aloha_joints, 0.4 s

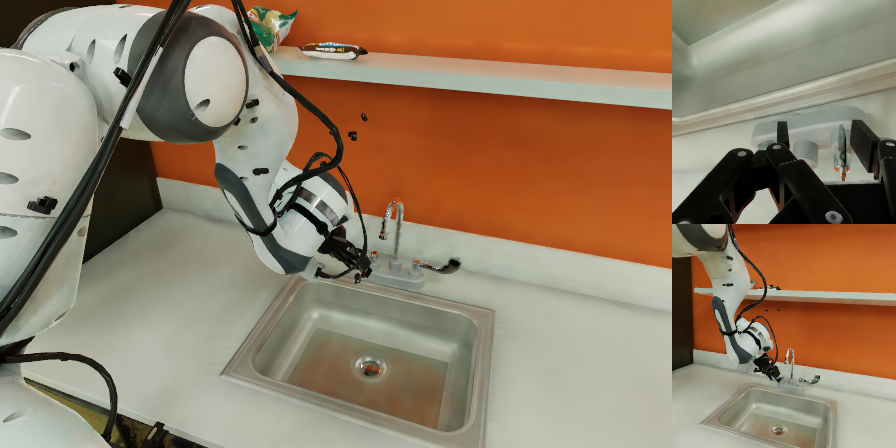R joints -6 29 -4 -116 -76 161 86, 660 -118 191, 40 -41 -82, 49 85 -18, 50. Camera -86 -334 786, 80 29 -53, 34 -94 0
[-0.098, 0.514, -0.070, -2.026, -1.323, 2.813, 1.496, 0.57]

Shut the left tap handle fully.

[-0.022, 0.559, -0.039, -1.949, -1.211, 2.725, 1.857, 0.57]
